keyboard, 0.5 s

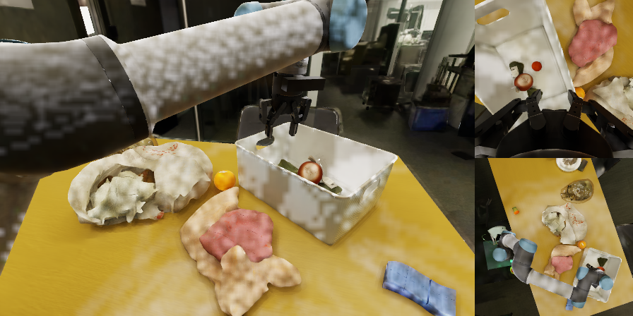R 111 245 593, -7 100 4, -95 -6 -29, 59. Camera 470, -1 48 88, 100 3 0

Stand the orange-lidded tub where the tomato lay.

> a152 f5 s3 i5 q14 j6
